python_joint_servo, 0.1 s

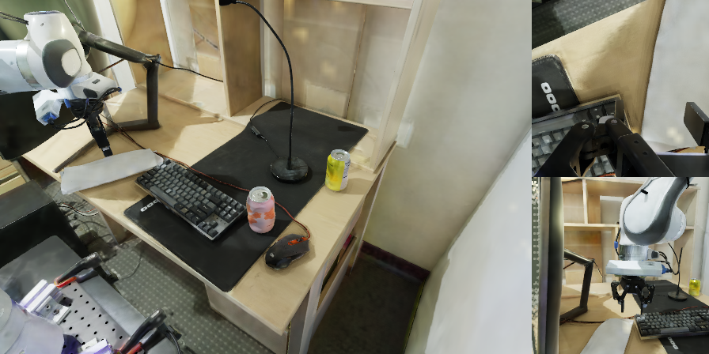R joints 14 7 22 -138 -5 145 61, 402 299 139, 0 1 -100, 38 93 1, 60. Camera 105 -478 624, 61 44 -65, 58 -81 -1
arm.servo_j([0.248, 0.114, 0.386, -2.402, -0.090, 2.525, 1.065])
arm.gripper.move(0.060)

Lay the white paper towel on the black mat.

arm.servo_j([0.274, 0.170, 0.383, -2.346, -0.136, 2.513, 1.143])
